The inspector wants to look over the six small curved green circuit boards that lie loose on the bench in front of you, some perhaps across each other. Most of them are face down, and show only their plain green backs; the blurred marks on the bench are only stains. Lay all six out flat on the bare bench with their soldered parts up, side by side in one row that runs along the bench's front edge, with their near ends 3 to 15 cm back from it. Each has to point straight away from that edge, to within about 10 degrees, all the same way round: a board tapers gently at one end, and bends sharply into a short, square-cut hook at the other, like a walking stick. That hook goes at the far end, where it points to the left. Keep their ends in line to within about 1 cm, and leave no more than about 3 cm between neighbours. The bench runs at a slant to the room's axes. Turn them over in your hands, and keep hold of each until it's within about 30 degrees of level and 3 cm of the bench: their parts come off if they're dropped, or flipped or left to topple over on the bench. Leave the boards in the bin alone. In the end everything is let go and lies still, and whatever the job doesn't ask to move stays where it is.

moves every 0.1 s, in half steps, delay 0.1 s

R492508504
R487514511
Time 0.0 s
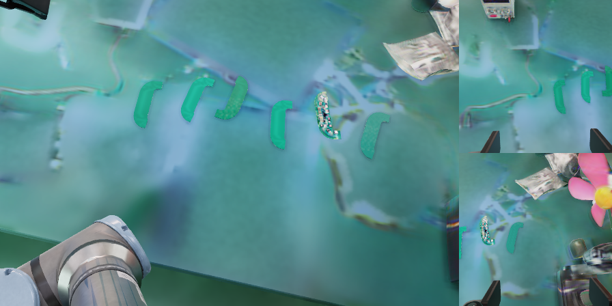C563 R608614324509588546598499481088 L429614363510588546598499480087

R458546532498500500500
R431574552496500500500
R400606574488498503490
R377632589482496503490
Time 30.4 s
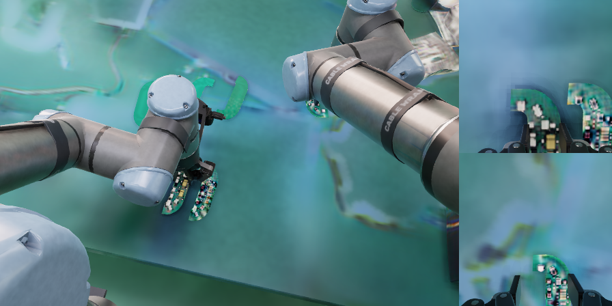C563 R564706388500600500400500493051 L482715342500600500596500473032

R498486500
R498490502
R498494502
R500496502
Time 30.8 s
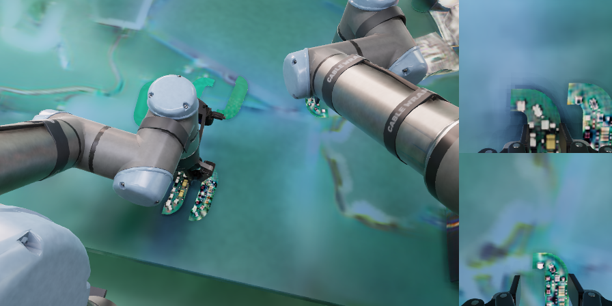C563 R564704388500600500400500493051 L482715342500600500596500473032

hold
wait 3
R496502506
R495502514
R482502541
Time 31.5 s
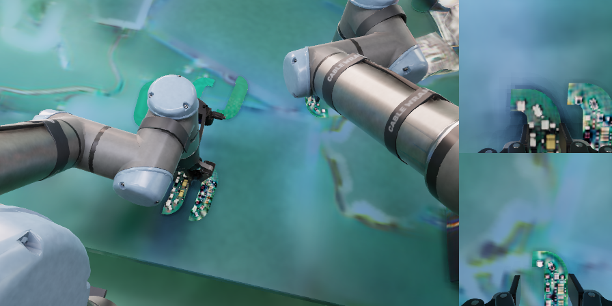C563 R564703389500600500400500493051 L482715342500600500596500473032

R472506566
R466506578498498500500
R463506584
R470506568
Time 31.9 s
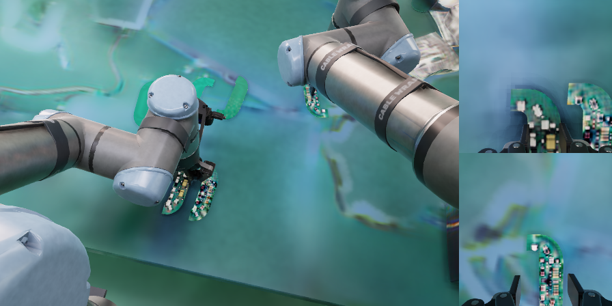C563 R561703395500600500400500493051 L482715342500600500596500473032

R477504549
R486504531
R491504517
R494504508
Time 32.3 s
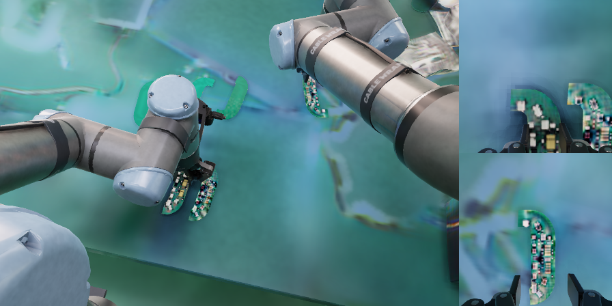C563 R558703402500600500400500492051 L482715342500600500596500473032

R496506502
R498506500
R498504500
R500504498
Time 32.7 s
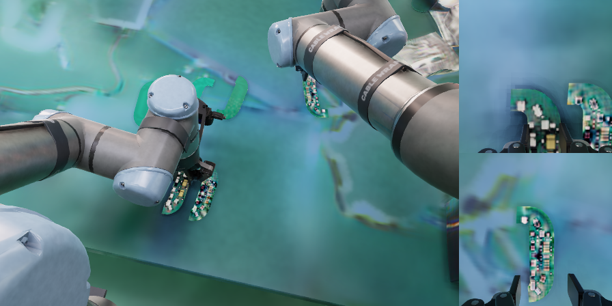C563 R558704403500600500400500492051 L482715342500600500596500473032

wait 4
R500506500
R500510500
R500526500500500500493
R500542500500500500493
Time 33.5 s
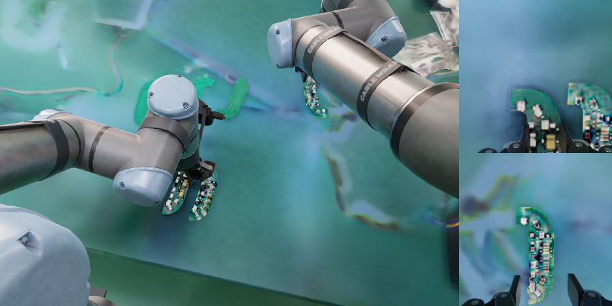C563 R557704403500600499400500492051 L482715342500600500596500473032

R500552500500500500489
R500556500500500500489
R500552500500500500495
R500548500
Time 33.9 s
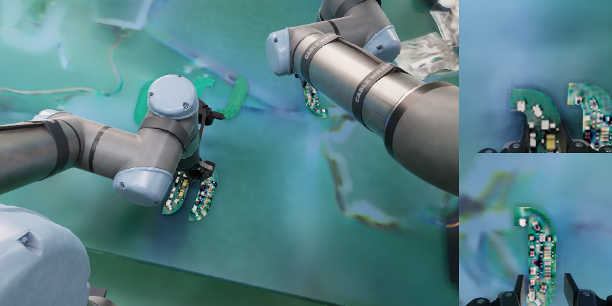C563 R558710403500600499400500492042 L482715342500600500596500473032

R500538500
R500530500
R500522500
R500514500
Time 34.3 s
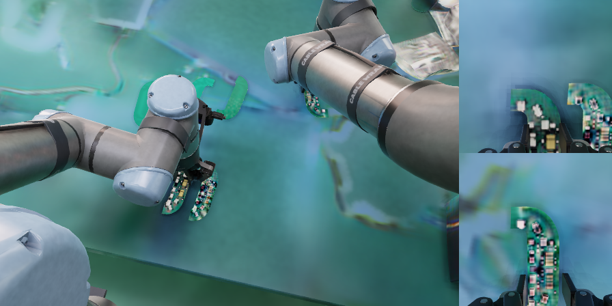C563 R558715403500600499400500492040 L482715342500600500596500473032

R500508500
R500504500
hold
hold
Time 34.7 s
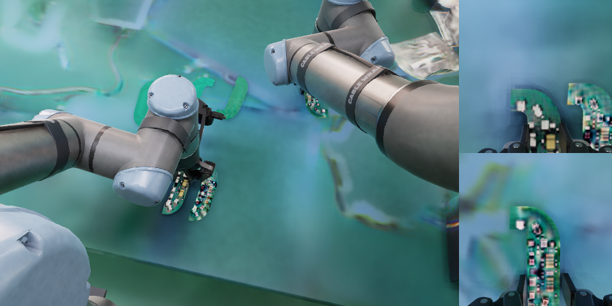C563 R558716403500600499400500492040 L482715342500600500596500473032

R500502500500500500478 L500500500500500500514
R502502498500500500478 L500500500500500500511
R502502498500500500478 L500500500500500500511
L500500500500500500511
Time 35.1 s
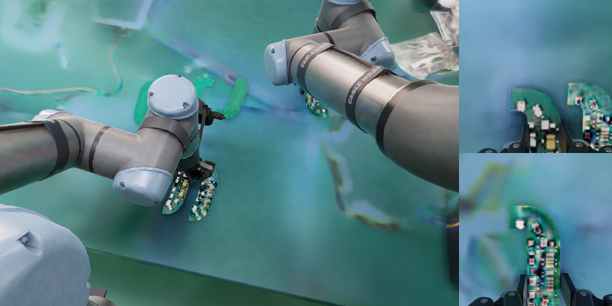C563 R558716403500600500400500492036 L482715342500600500596500473034

R502498496498500500486 L500500500500500500509
R502498496498500500486
R502498496498500500486
R502498496
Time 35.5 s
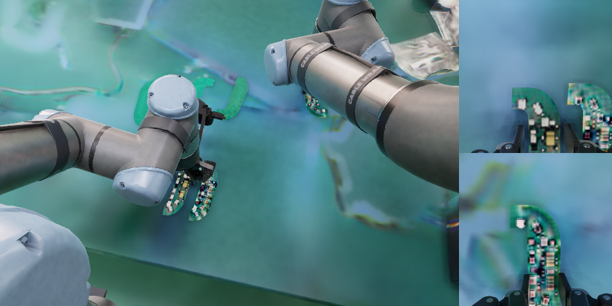C563 R558716403500600500400500492032 L482715342500600500596500473043

R502498496
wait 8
R500488496 L498488500
R500478494 L498478502
R480448465500498500490 L483442527
R461422440502496500490 L471408554
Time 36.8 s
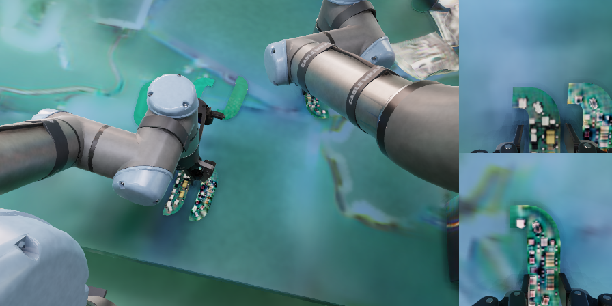C563 R558715402500600499400500492032 L482714342500600500596500473044

R435414403502464500490 L447394597500494500500
R417416376502434500490 L425390632500490500500
R413432369500400500490 L407408663500484500506
R415446368500376500490 L394426684500480500506
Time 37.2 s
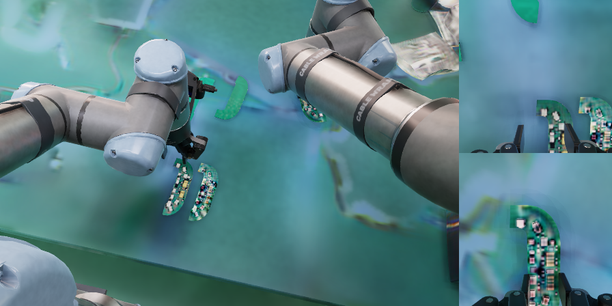C563 R551706392500600499402500480032 L477703352500600500597500475044

R421462378500360500490 L390460690500480500507
R428470388500352500490 L388488692500482500507
R432478398500348500490 L405520661500486500500
R437482403500346500490 L421546633500492500500
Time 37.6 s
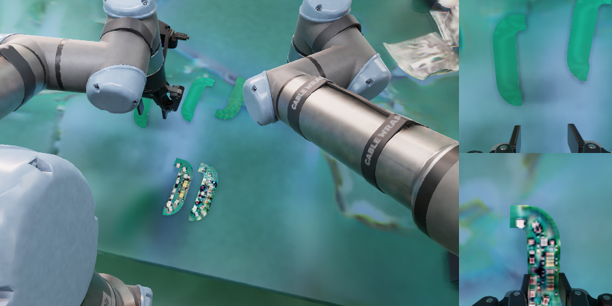C563 R541702377500600499428499431032 L464696374500600500599500483050

R439486407500344502490 L447548589
R441490409502344502490 L467546556
R441492409502344502490 L482532531
R439496409500344502490 L491520515
